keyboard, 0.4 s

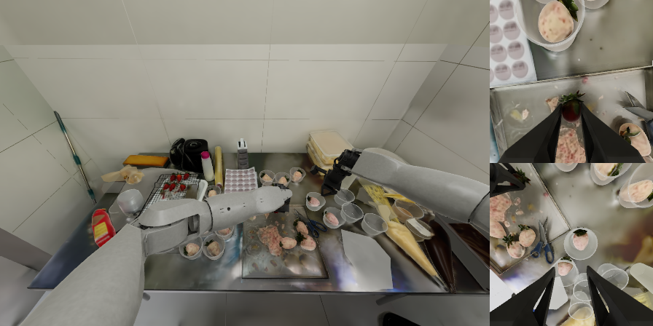R 381 611 520, -15 98 9, 52 0 85, 51. L 159 723 498, 6 93 36, 99 0 -14, 30. Base. Camera 780, 0 64 77, 100 0 0

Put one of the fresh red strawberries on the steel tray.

L> f23 s8 k1 x1
